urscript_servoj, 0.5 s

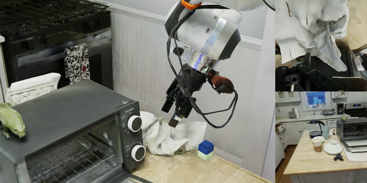R joints -3 25 -56 -125 64 126 -113, 381 -422 114, 45 17 -88, -24 97 7, 88. Camera 390 482 660, 8 -89 -45, -100 -8 0
servoj([-0.0578, 0.4396, -0.9732, -2.1801, 1.1181, 2.1924, -1.9779])
rq_move(0)

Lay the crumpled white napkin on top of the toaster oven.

servoj([-0.0861, 0.5091, -0.9165, -2.1542, 1.1917, 2.2123, -2.0110])
